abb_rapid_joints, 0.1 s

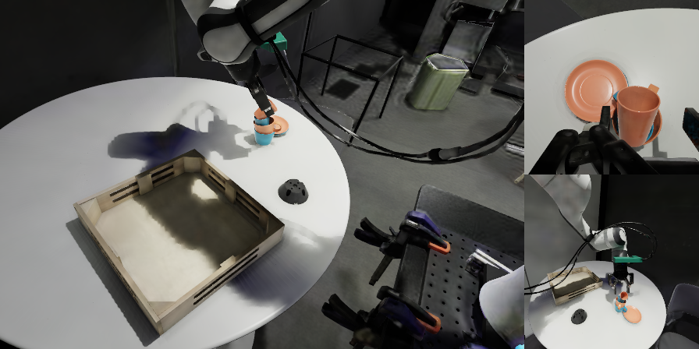R joints -9 45 -1 -80 -27 106 -40, 628 -215 118, -34 -39 -85, -70 71 -5, 66. Camera 323 442 542, 30 -67 -68, -87 -48 10
MoveAbsJ [-9.0,45.2,-0.6,-79.6,-26.7,106.0,-40.3], vmax, fine, tool0;
g_MoveTo 65.9;

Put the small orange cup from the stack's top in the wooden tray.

MoveAbsJ [-8.9,44.3,-1.5,-82.9,-28.3,109.9,-38.9], vmax, fine, tool0;
g_MoveTo 66.4;
